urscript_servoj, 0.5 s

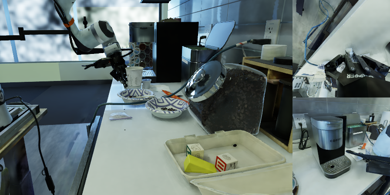R joints 14 21 18 -122 -58 134 120, 543 225 24, 36 -37 -86, 72 69 0, 21. Camera 563 -816 286, 7 95 -30, 100 -8 -1
servoj([0.2380, 0.3671, 0.3137, -2.1350, -1.0045, 2.3458, 2.0952])
rq_move(195)

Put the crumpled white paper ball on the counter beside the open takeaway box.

servoj([0.2439, 0.3380, 0.3255, -2.1453, -0.9688, 2.3298, 2.0742])
rq_move(255)
